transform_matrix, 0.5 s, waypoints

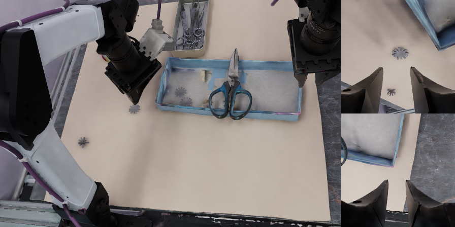R 331 -57 125, 27 13 -96, 21 -98 -7, 28. L 308 328 57, 11 1 -99, -58 -81 -7, 38. Camera -82 -29 703, 45 32 -84, 24 -94 -23
right matrix: 0.941 0.209 0.266 0.331 0.181 -0.975 0.125 -0.057 0.286 -0.070 -0.956 0.125; gripper: 0.028
left matrix: 0.810 -0.577 0.110 0.308 -0.581 -0.814 0.010 0.328 0.084 -0.072 -0.994 0.057; gripper: 0.038

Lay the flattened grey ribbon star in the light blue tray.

right matrix: 0.941 0.210 0.266 0.331 0.182 -0.975 0.126 -0.056 0.285 -0.070 -0.956 0.125
left matrix: 0.993 0.100 0.066 0.307 0.100 -0.995 0.005 0.334 0.066 0.001 -0.998 0.040; gripper: 0.040
